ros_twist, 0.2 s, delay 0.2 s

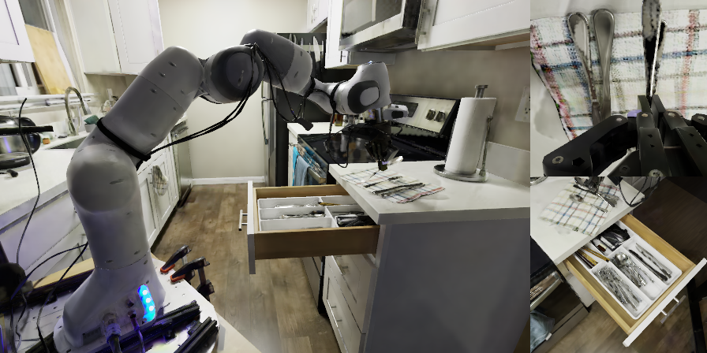R 770 -283 77, 22 -14 -97, 44 90 -3, 7. Camera -134 -568 361, 68 64 -34, 68 -73 -1

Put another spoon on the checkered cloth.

twist: {linear: {x: 0.015, y: -0.017, z: -0.066}, angular: {x: 0.00, y: 0.01, z: 0.01}}
gripper: {position: 0.000}
